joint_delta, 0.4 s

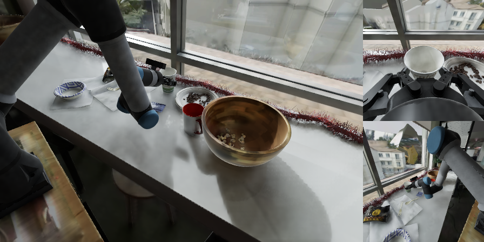R joints -186 -36 113 -226 -71 -11, 697 145 70, 83 25 -50, 28 -96 -1, 85. Camera 137 -539 587, 52 53 -67, 73 -68 2

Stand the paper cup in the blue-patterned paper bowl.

R500494502504500500494
